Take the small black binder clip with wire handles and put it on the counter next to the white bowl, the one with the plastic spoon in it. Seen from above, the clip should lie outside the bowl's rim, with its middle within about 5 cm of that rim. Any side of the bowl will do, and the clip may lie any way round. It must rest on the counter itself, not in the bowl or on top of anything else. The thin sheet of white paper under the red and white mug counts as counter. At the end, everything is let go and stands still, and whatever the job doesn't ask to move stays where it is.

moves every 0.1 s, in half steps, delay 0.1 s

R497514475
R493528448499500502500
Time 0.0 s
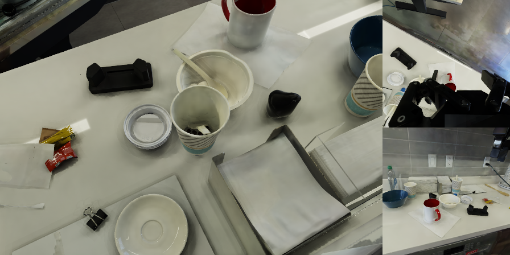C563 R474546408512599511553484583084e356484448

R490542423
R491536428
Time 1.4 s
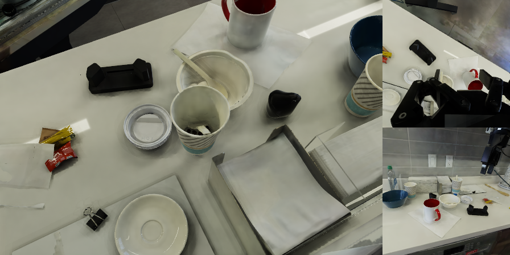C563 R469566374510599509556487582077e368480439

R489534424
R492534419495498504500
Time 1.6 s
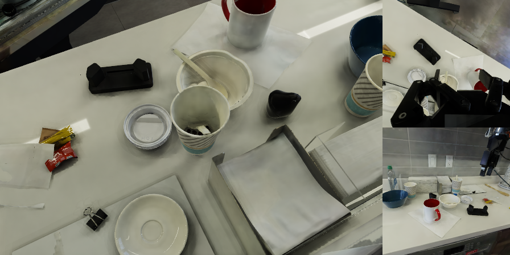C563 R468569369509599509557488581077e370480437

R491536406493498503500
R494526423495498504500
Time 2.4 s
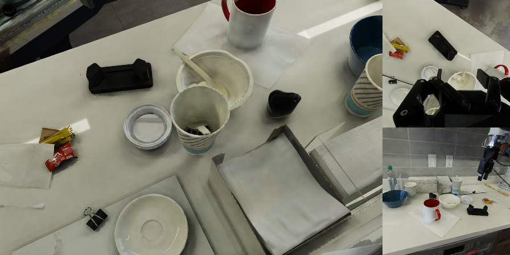C563 R466580349507599507558490581070e380479427

R493536403495498504500
R493528422495498504500
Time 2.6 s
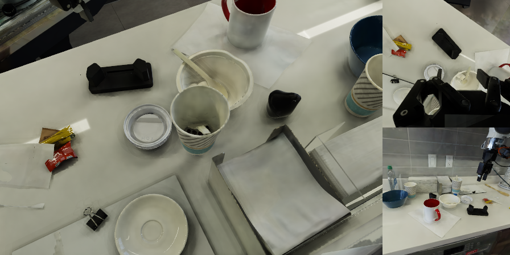C563 R465583344507600506558491581070e382480424

R493530417497498505496
R494532413495498504500
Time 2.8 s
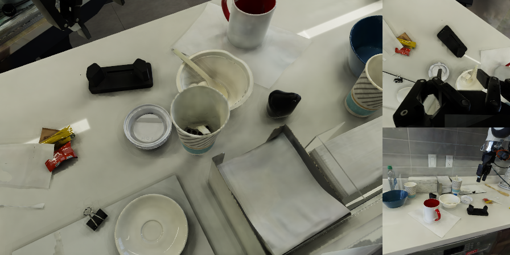C563 R464585339507600506559491580069e385480421

R493538403495498504500
R494530420495496504500
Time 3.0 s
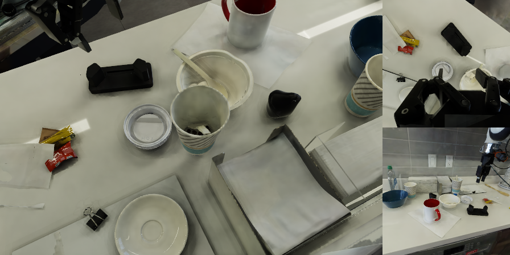C563 R464588334507600505559492580066e388481417

R493532417497496505500
R494534413497498505500
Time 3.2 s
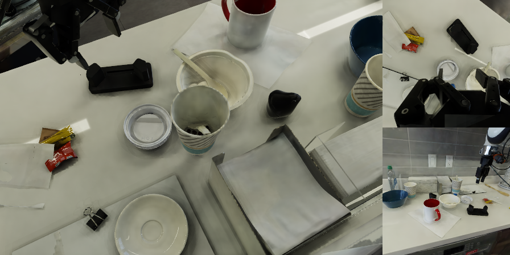C563 R463591329506600505559492580066e390482414

R491538402495498504500
R492530419495498504500
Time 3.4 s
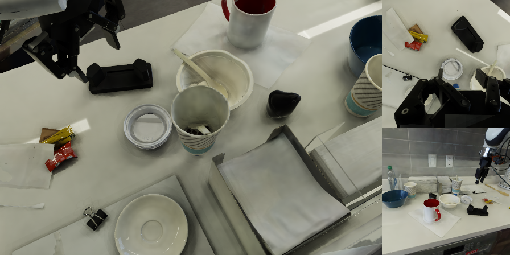C563 R462593324505600505559493580066e393483411

R493534417495498504495
R495534414497498505495
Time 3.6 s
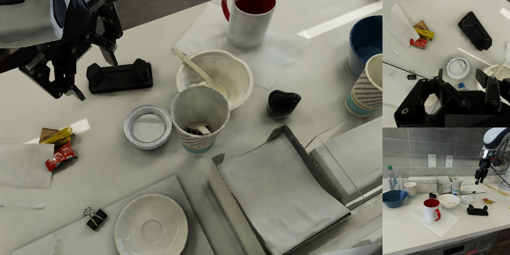C563 R461596319505600504560494580065e395484407

R494538404495498504500
R494530420
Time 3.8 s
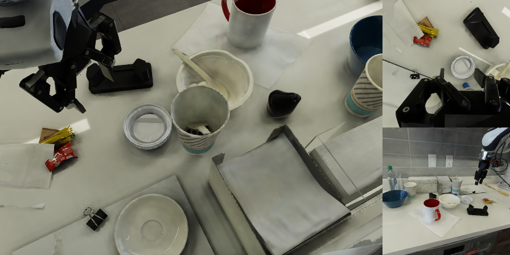C563 R461599314504600503560495580061e398486404

R494534416
R494536413
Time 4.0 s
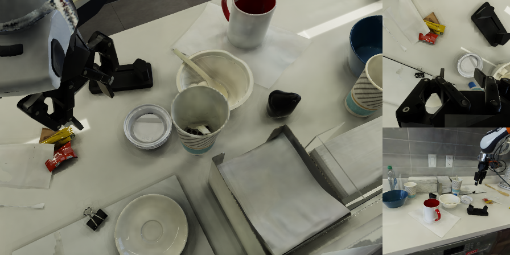C563 R460602309503600503560496580061e400488400

R494540404498498503500
R498530421
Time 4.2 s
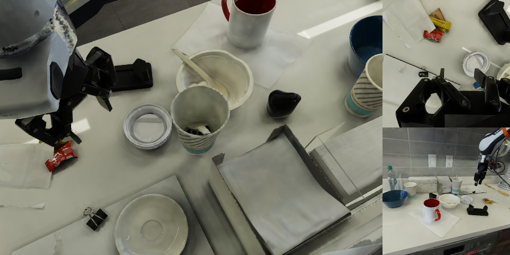C563 R459604304502600502560497580061e402490397

R499534419
R500536415497500501500
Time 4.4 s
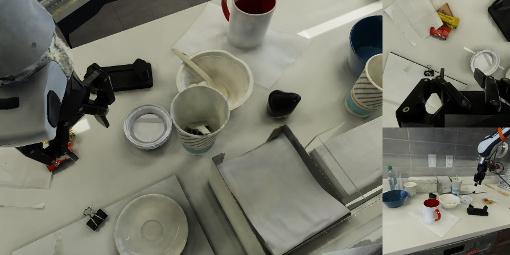C563 R458607299501600502560498580061e404493393

R498538409
R500532422
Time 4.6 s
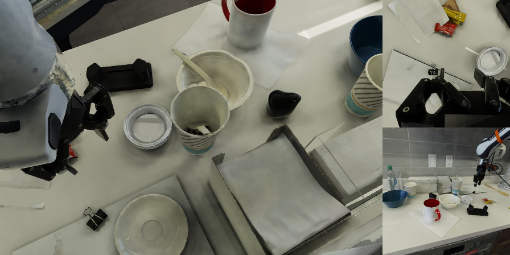C563 R458610294501600501560499580061e406495390

R501530427498500499493
R503526436498498499493
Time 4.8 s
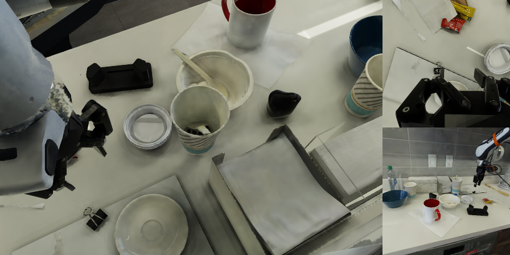C563 R457613289500600501561499579059e407498387

R504520441498498499495
R504518448
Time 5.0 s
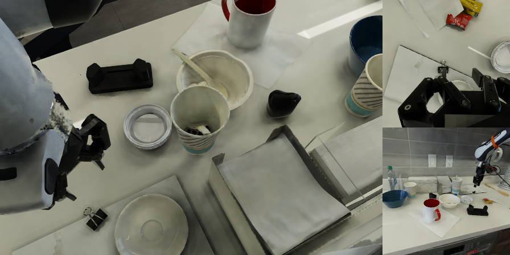C563 R457615286500600500561500580053e408500384

R503514454
R503510462
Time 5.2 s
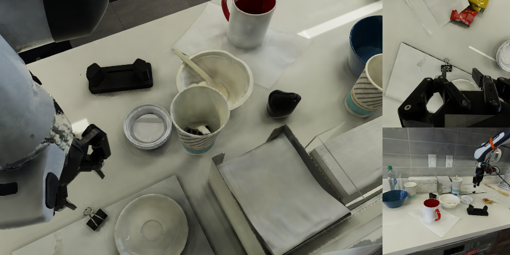C563 R457616283500600500561500580053e409502382

R503508466
R501508468500500500500
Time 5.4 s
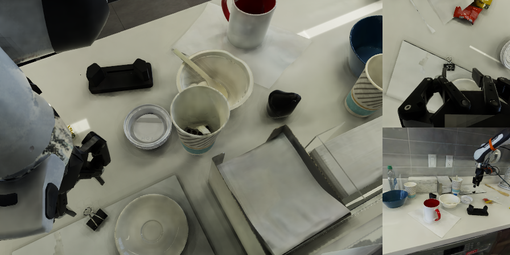C563 R457617281500600500561500580053e409504381

R500508469
R499508471
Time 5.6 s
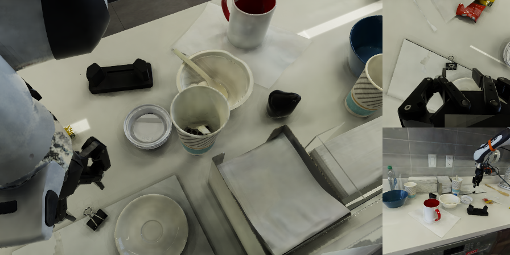C563 R457618280500600499561501579053e410505380

R501504477
R502502482
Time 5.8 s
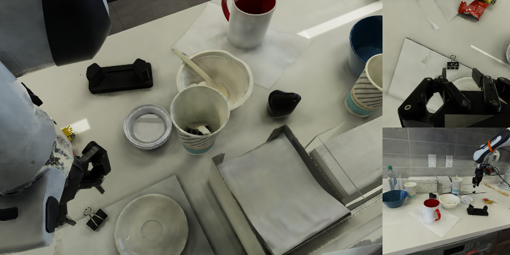C563 R457618278500600499561501579053e410506379

R501498487
R501496491
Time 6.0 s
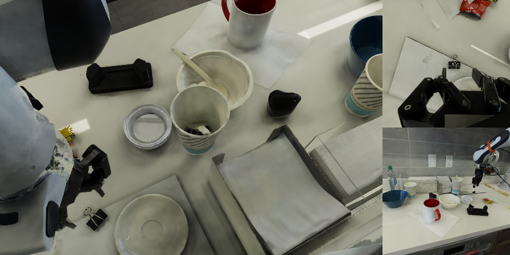C563 R457619278500600499561501579053e410506379

R500496493
R500496493
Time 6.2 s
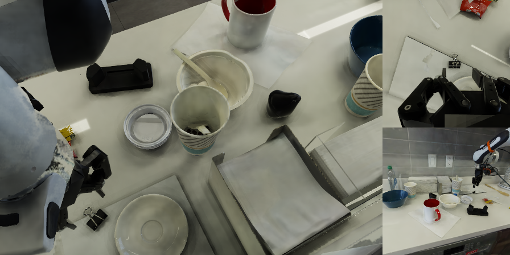C563 R457618278500600499561501579053e410506379

R499498494
R498500496
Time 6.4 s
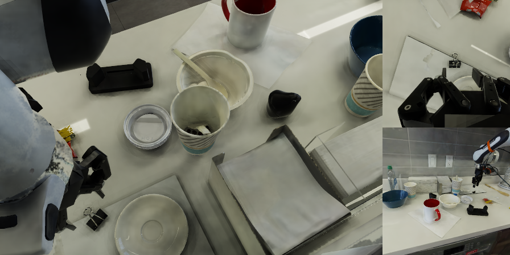C563 R457618277500600499561501579053e411507379

R499500497
hold
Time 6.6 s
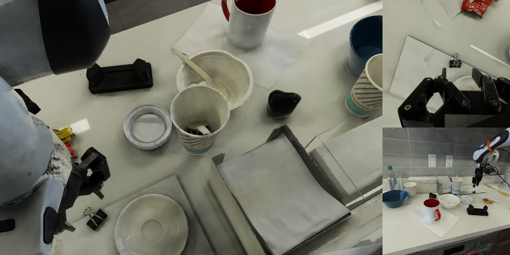C563 R457618277500600500561500580053e411507378

hold
hold
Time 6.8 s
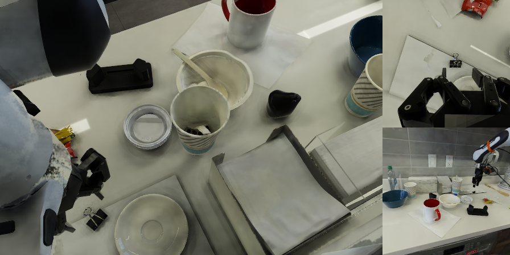C563 R457618277500600500560500580053e411507378

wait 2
R502522501
R502540501
R502554501
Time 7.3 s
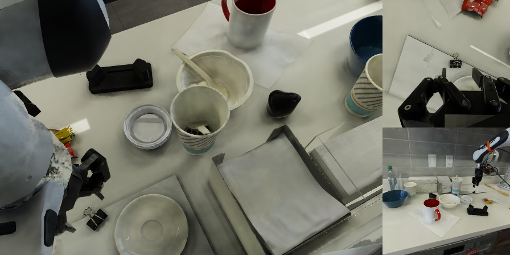C563 R457620277500600501561500580053e411508378

R502546497
R504540493
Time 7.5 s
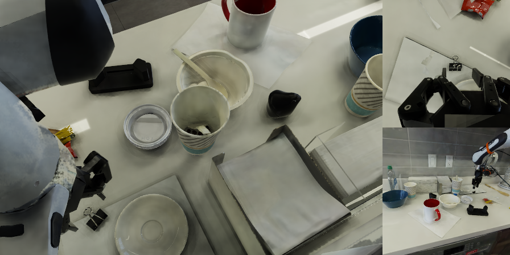C563 R456624278499600502561499580053e412509377

R507534493
R507528493
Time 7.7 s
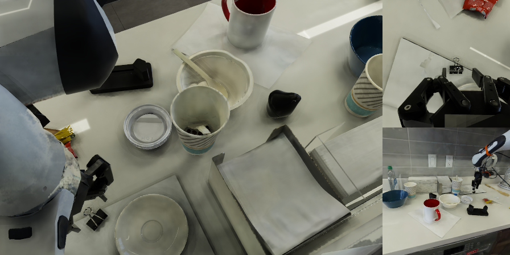C563 R456627278499600502561499580053e412510376

R507526493
R507518493
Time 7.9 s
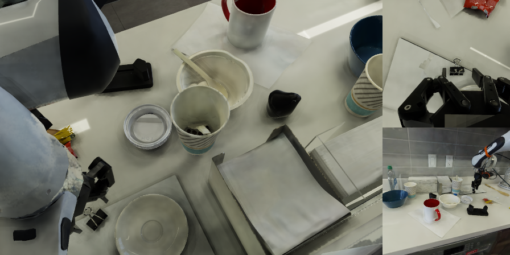C563 R456628278499600502561499580053e413511375

R507516493
R507516493
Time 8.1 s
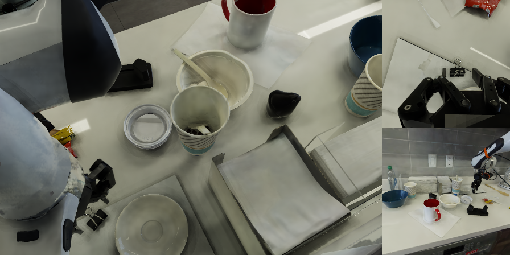C563 R456630278499600502561500580053e413512375

R509520494
R509520494
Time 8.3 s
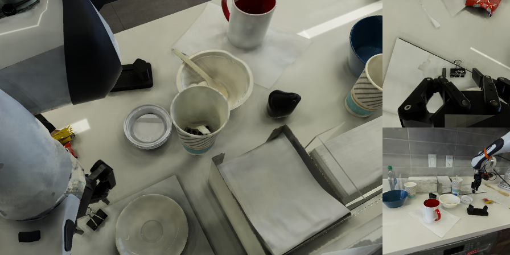C563 R456631278499600502561500580053e413512375

R509516494
R509510494
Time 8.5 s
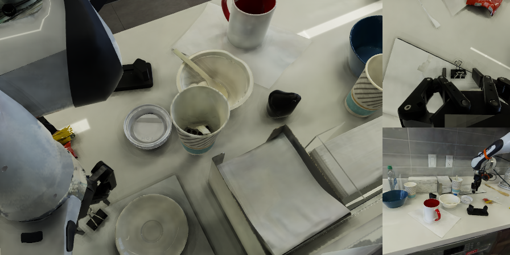C563 R456632278498600502561500580053e413513374

R509504494
R509502494
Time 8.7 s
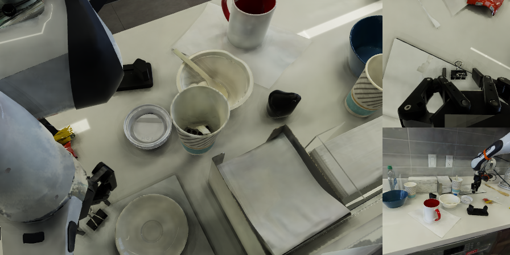C563 R456632277499600501561500580053e413513374

R508502495
R503502499
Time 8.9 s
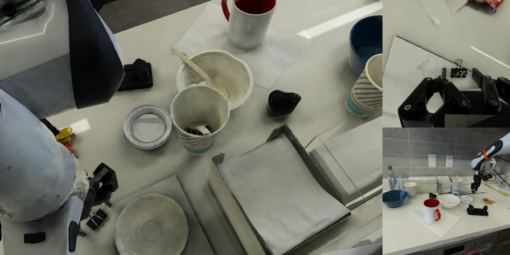C563 R457632277499600500560500580053e413513374

hold
hold
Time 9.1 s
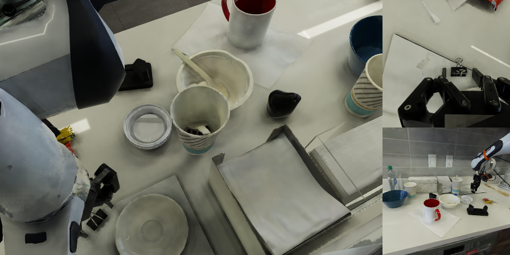C563 R457632276500600500560500580053e413513374

R498502503
R498500503
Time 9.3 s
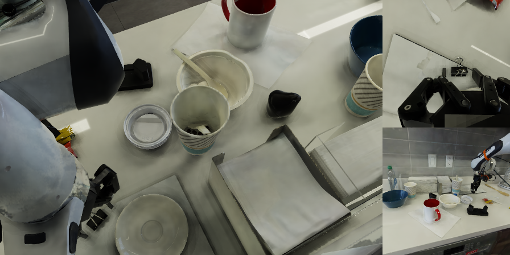C563 R457633276500600500561500580053e413513374

R498500503
R498500503
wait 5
R499498502500500500460
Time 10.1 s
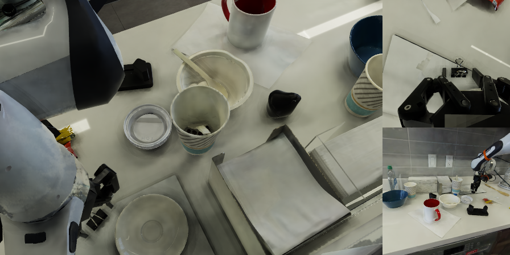C563 R457633276500600500561500580053e413513374

R499498502500500500460
R499498502500500500460
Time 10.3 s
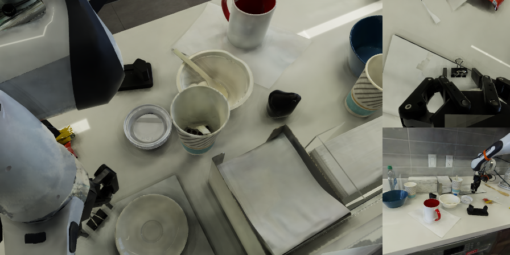C563 R457633276500600500561500580042e413513374

R499498502500500500460
R499496502500500500467
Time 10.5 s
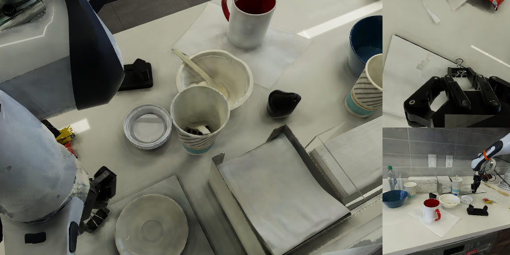C563 R457633276500600500561500580032e413513374

R499498502500500500468
R499498502500500500468
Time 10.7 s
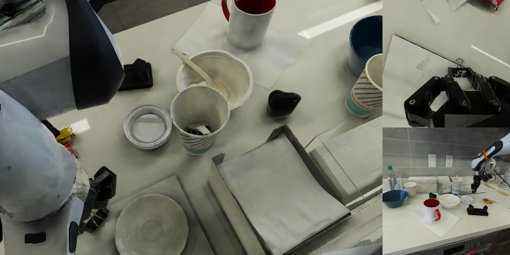C563 R457633276500600500561500580032e413513374

R499498502500500500468
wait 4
R500482500
R500466500
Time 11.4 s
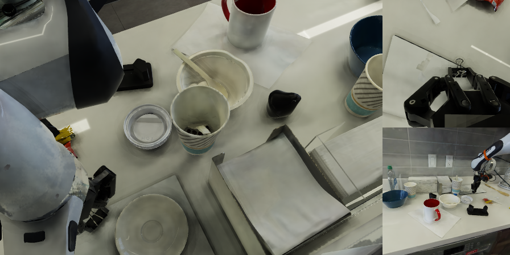C563 R457632277500600500561500580032e413513374

R500440500
R498418503
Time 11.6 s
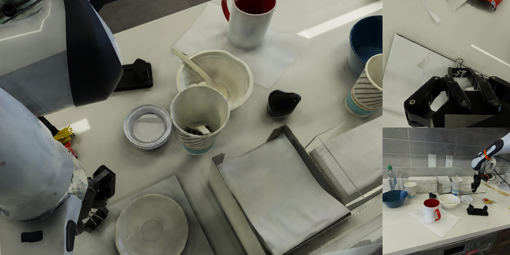C563 R458629276501600498561501579032e412511375

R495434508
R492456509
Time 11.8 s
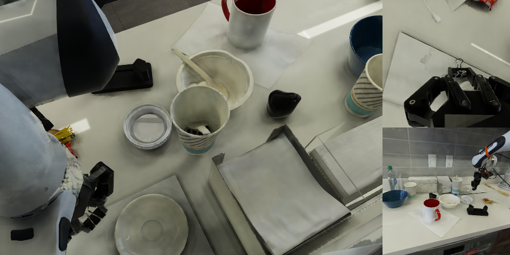C563 R458623276502600498561500579026e411509376

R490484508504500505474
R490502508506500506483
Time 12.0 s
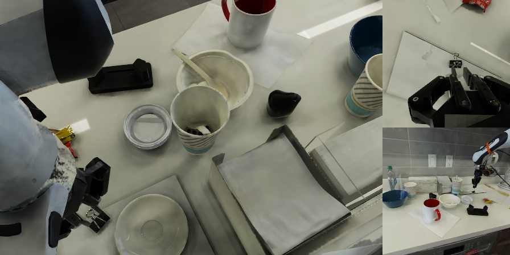C563 R458620276503600498561500579010e411508377

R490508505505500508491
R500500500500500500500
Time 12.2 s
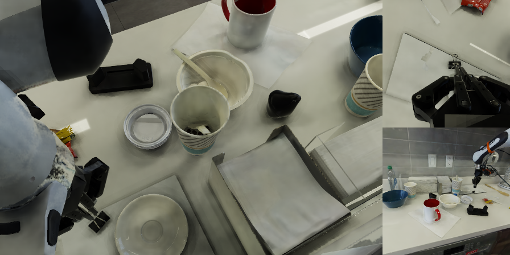C563 R458621277502600500561499580000e411508377

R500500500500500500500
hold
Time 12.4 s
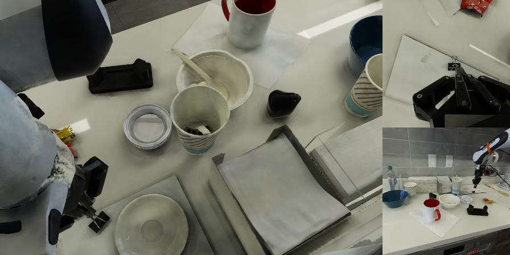C563 R457621278501600500560499580000e411508377

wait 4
R502502497500500500517
R503508495500500500517
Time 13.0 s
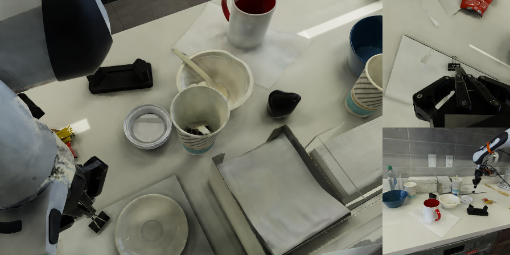C563 R457621278501600500560499580003e411508377

R504512493500500500532
R504518493500500500524
